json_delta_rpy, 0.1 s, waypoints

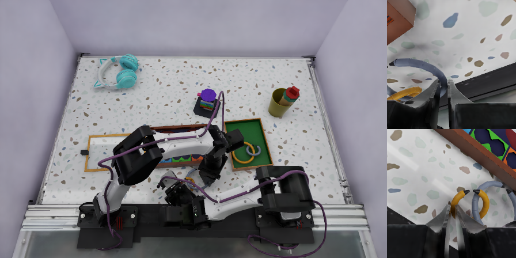R 90 53 36, 76 32 -57, 55 -78 30, 9. L 119 -44 36, -11 -6 -99, -46 -88 11, 10. Camera -170 24 964, 48 -1 -88, 0 -100 1

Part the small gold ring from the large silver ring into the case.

{"right": {"position": {"x": 27.1, "y": 8.8, "z": 39.4}, "rotation": {"roll": 17.0, "pitch": -6.6, "yaw": -13.4}, "grip": 0.00}, "left": {"position": {"x": 33.5, "y": 6.8, "z": 31.5}, "rotation": {"roll": 3.4, "pitch": 6.1, "yaw": 20.5}, "grip": 0.00}}
